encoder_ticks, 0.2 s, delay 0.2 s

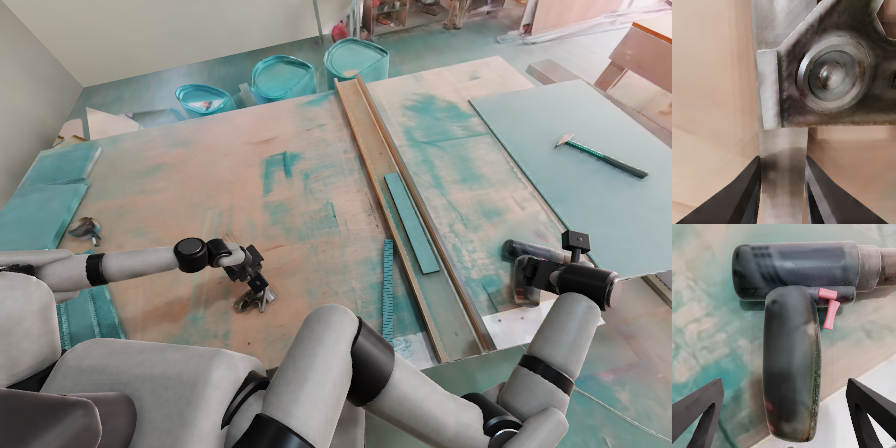R joints 22 59 52 -94 24 64 -46, 309 -661 87, 48 -13 -87, -27 -96 -1, 78. L joints -38 60 -75 -124 -42 17 -66, 304 125 4, -1 0 -100, -72 69 1, 26. Camera 41 -221 733, 53 12 -84, 8 -99 -9
2297,2723,2641,984,2316,2780,1525,78,1611,2730,1189,638,1568,2246,1299,26

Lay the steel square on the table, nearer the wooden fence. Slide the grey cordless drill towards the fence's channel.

2286,2724,2626,996,2312,2774,1533,80,1615,2721,1193,653,1562,2240,1301,12
